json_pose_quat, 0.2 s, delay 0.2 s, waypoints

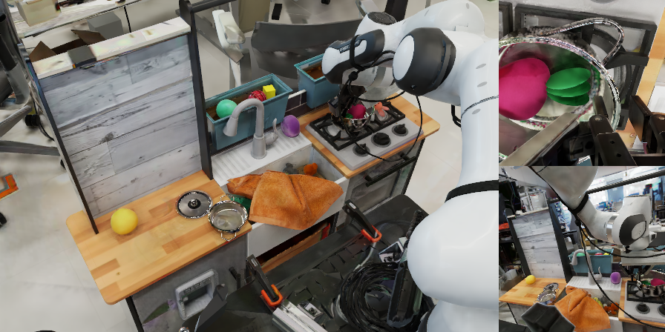R 682 -360 91, 18 5 -98, -16 99 2, 27. Camera -83 422 992, 59 -36 -72, -52 -85 0
{"arm": {"position": [0.682, -0.360, 0.091], "rotation": [0.090, -0.079, 0.993, 0.017], "gripper": 0.027}}

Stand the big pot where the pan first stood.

{"arm": {"position": [0.684, -0.361, 0.084], "rotation": [0.097, -0.079, 0.992, 0.006], "gripper": 0.028}}
